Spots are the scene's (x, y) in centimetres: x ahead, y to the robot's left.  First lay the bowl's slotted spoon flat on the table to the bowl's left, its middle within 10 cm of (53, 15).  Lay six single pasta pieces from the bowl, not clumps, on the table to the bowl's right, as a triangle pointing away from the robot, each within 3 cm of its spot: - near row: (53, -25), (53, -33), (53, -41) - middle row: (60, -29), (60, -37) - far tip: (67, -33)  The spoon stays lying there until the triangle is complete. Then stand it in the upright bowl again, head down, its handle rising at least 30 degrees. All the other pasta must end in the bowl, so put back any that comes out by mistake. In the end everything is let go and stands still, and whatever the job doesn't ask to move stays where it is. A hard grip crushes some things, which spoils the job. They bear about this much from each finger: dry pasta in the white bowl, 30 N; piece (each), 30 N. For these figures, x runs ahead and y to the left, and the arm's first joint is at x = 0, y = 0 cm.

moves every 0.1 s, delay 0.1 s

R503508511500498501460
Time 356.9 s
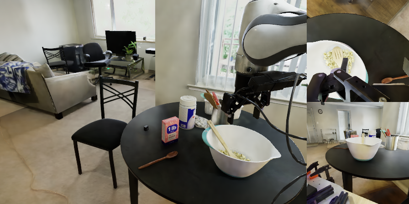C524 R571579383508600503402509480087e622502276

R506516521501495502460
R509525532501493502460
R513531539501491502469
R515534542501490502478
R512526533501492501487
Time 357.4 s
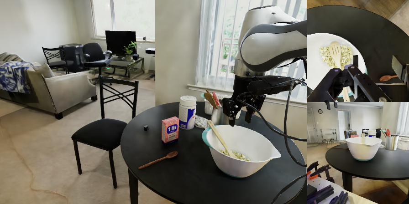C524 R572586392504600504404505473049e621499281

R512525533501492501500
R512524534502491501500
R514526538502490501500
R513521531502492501500
R513523532502492501500
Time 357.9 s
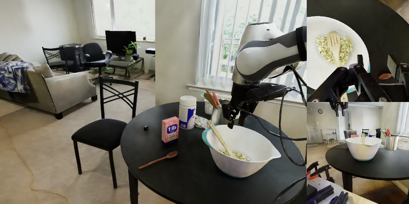C524 R576595403501600505406503465044e619496292

R512524535502491501500
R513526540502490501500
R512521533502492500500
R512522535502492500500
R511522538502491501500
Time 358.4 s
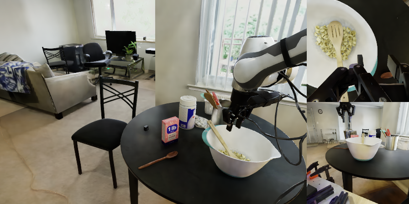C524 R579604413498600507410501457044e616494304

R512525543503490501500
R511519535502492501500
R510522536502492501500
R509523538502492502500
R509525542502491503500
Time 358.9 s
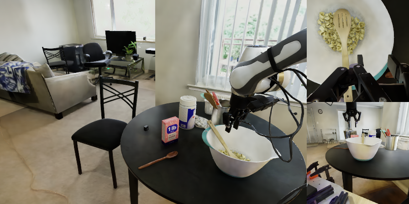C524 R583613424496600509414502449044e614495316

R507520535501493503500
R507521535502493503500
R506520535502493503500
R506518533502493503500
R506517531502494502500
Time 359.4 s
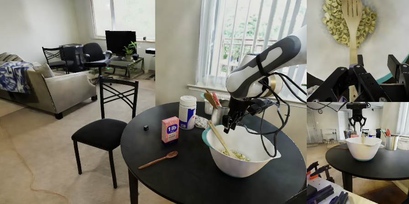C524 R586621435493599510419500442044e611496328

R506514527502494502500
R503509520502496502500
R502506517502497502500
R502504516502497502500
R503504515502497502500
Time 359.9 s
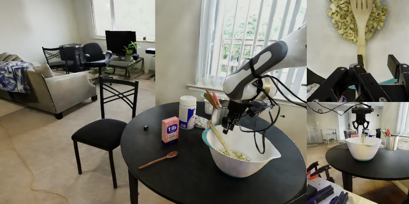C524 R587626441492599510421500438044e610499335

R503504515502497502500
R503505515501497502500
R503505514501497502500
R503505514501498502500
R502503511
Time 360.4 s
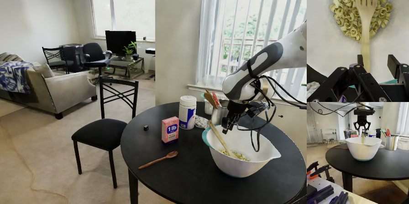C524 R588628444491599510423500436044e609500338

R502501509
R501499507
R501498506
R501498506
R501498506
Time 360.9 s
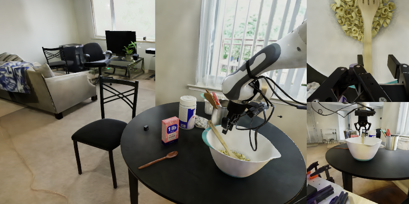C524 R588628445491599510423499436044e609500340

R501499505
R501500503
hold
hold
hold
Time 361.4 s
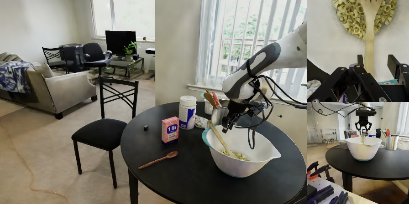C524 R588628446490599511423499436044e609501341

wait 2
R497507502503500502500
R495515504506500505500
R493525505509500507500
R494531502510500508500
R496530500509500507500
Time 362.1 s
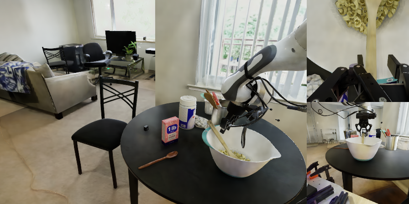C524 R586633449482596520423499436044e608502343

R497525499507500504500
R497519499504499502500
R496514499503499501500
R496509499
R497507499
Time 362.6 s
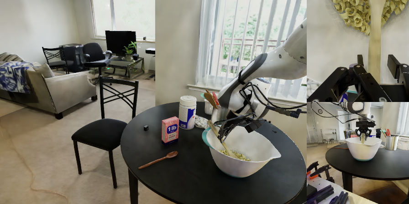C524 R585641450478594526423500436044e607505349

R497507500
R497507501
R496508502
R496507502
R496504502
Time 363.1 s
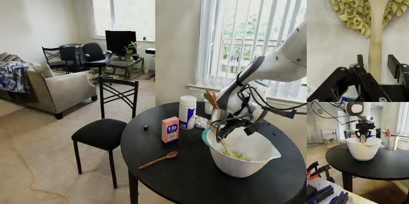C524 R585644450479594526423500436044e607506351

R497502501
R497500501
R497499501
R497498501
R498499500
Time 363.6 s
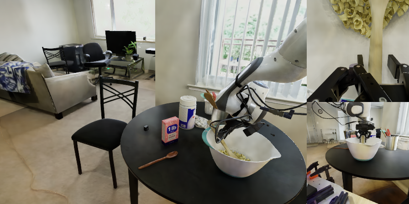C524 R584644451478594526423500436044e607506352

hold
hold
hold
hold
R500500499500500500460
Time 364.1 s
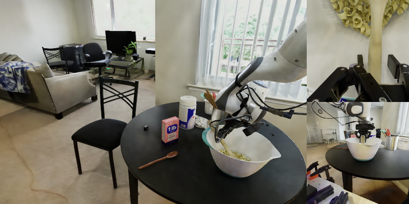C524 R584644451478594526423500436044e607506352

R500500499500500500460
R500500499500500500460
R500500499500500500467
R500500499500500500476
R500500499500500500479
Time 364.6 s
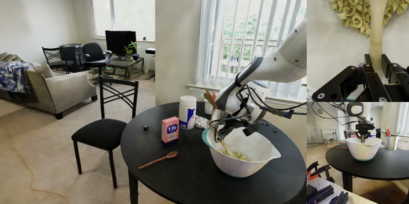C524 R584644451478594526423500436021e607506351

R500500499500500500479
R501500499500500500479
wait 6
R501490499496500497490
R501480498492500494490
R500466496486500489490
R497452494482502486490
R494446491480503483490
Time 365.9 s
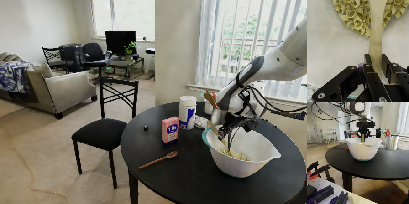C524 R584640450485598516425499433021e606505349

R493447489479504481490
R484453483481504482490
R475458478483504482490
R470471475487504485490
R468481475491504487490
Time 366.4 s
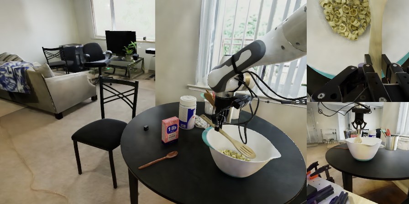C524 R574623442501600493426496433021e603503345

R469489475493504489490
R481493482495504490490
R481497483496504490490
R479499483496504490490
R474501481495504489490
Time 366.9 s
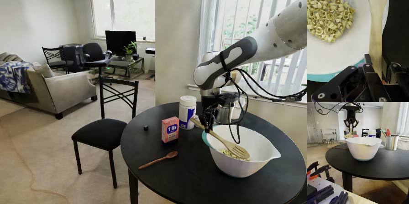C524 R561622433506599486425495434021e599504344

R479501486496503490490
R480508488497503490490
R481515488497503490490
R479521486496503489490
R484517491497503490490
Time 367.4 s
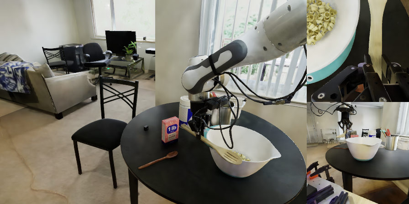C524 R549626425510597480426494434021e595506345

R487524494499503491490
R491530497500504492490
R493537498501504493490
R495531502502503493490
R497535503503503494490
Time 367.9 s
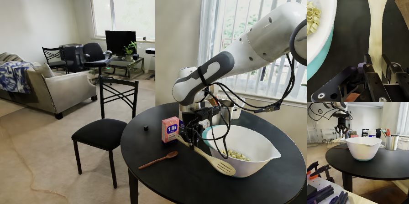C524 R543637420513596477425494434021e589510350

R498538504503503494490
R499542504503503495490
R501535504503503494490
R501537504503503494490
R501539504503503495490
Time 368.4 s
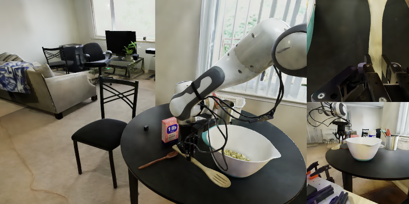C524 R541652419514596476425495434021e585516355

R500540504503503495490
R501535504503502495490
R501531504503502495490
R501525506503502495490
R501520507503502495490
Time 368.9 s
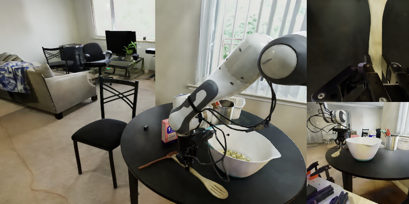C524 R540665418514596477425495434021e582521360

R501517508503502495490
R502512508503503495490
R502510508503503495490
R502509507503502495490
R502509507503502495490
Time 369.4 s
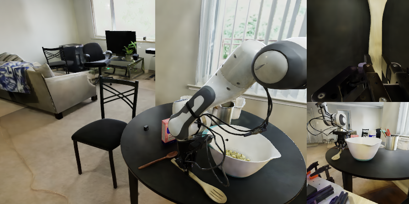C524 R540670418514596477425495435021e580524362

R502510507503502495490
R503511507502502495490
R503509507502502495490
R503506507503502495490
R503504508503502495490
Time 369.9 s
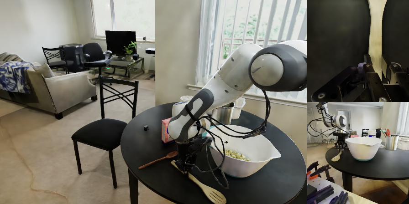C524 R540673418514596476425495435021e579526363

R503502508503502495490
R503502508503502495490
R503502507503502495490
R503502506502502495490
R502501504502502496490
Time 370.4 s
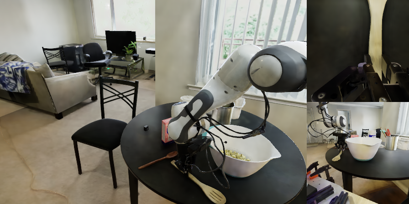C524 R540673419516596478424498435021e579527363

R503501503
R503500501
R503499500
R502499499
R502498499
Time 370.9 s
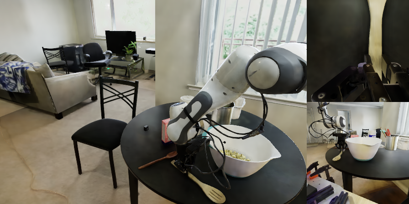C524 R540673420518596479423501436021e578527363

R501498498
R500498498
R500498498
hold
hold
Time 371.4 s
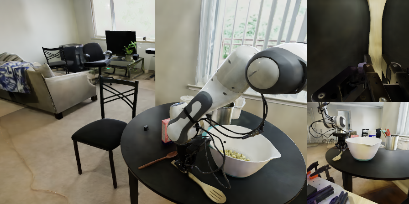C524 R540673420518596479423501436021e578527363

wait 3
R500499499499500501515
R500499499499500501515
R500499500500500501515
R499499500500499501509
hold
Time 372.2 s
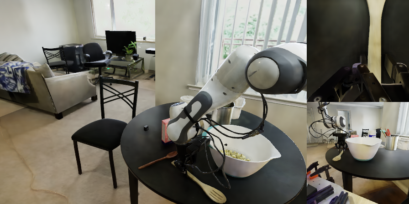C524 R540673420518596479423501436036e578527363

hold
hold
hold
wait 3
R499486502500501500500
R496472505
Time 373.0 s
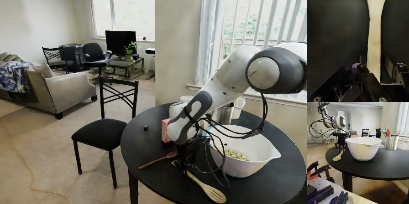C524 R540673420518596479424500435036e579526362

R494457507502509499500
R493447508505517498500
R493439508507525498500
R493434506507528497500
R496439503507530497500
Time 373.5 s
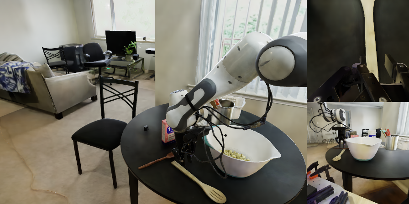C524 R537655425515597483414504449036e582519357

R498446501507530497500
R503456501507531498500
R509464501507531498500
R517471502506531498500
R523475503506532499500
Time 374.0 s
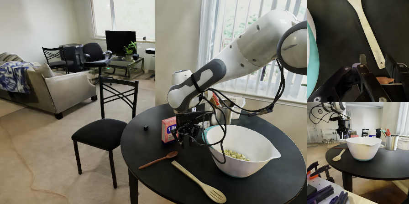C524 R539636429513598488402510481036e587511350

R530480504506532499500
R534484506506532500500
R538490508506530501500
R540495510507529501500
R531499507505523502500
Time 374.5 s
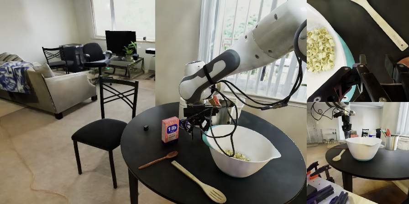C524 R552630434511599491402512517036e592507346

R532501507505523502500
R533502509506525502500
R527502508505521502500
R530501509505522503500
R533501510506524503500
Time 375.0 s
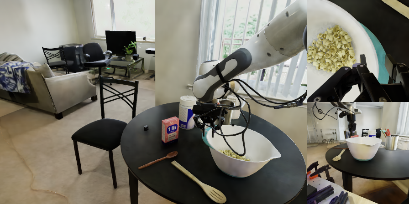C524 R566630438509599494409511540036e597505345

R527501509505521503500
R531501509505521503500
R533501511505521503500
R534501512505521503500
R538504514505523504500
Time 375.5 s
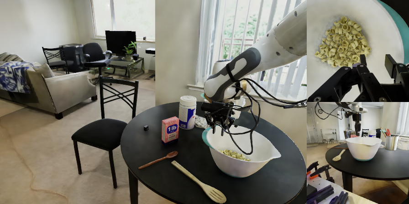C524 R580630443507600497420507560036e600504344

R539506514505525504500
R530506511505522504500
R526510511505524504500
R522514511505526504500
R516521510505529504500
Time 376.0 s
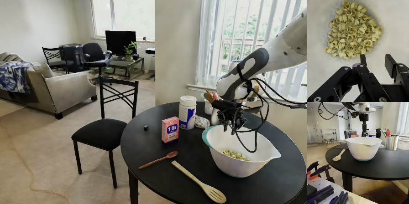C524 R593631447503600501438501579036e603504346

R512527509505530504500
R505536508505527503500
R501540508504522503500
R499539507503518502500
R498535508503514502500
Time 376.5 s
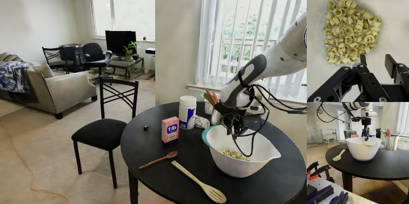C524 R596641448499600505462495593036e602506349

R498525507502511501500
R498520507502508501500
R498517507502506501500
R498515507502505501500
R498516507502504500500
